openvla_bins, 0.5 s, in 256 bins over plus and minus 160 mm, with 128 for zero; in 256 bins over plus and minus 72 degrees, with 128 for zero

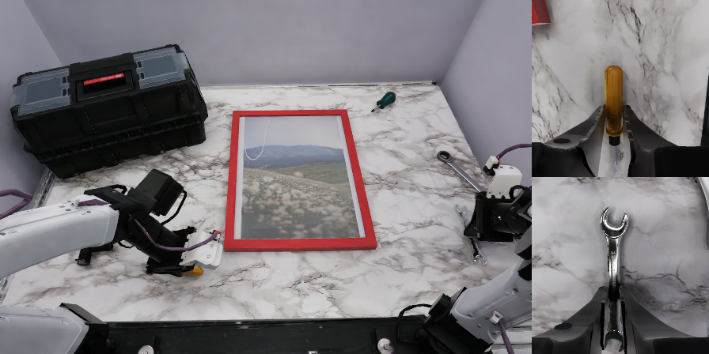R 466 117 768, -2 3 100, 100 3 2, 10. L -172 188 708, 47 57 67, -13 80 -59, 17. Camera 707, -1 -60 -80

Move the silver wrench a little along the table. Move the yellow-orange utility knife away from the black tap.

128 128 128 128 128 127 0 128 128 128 128 128 128 0
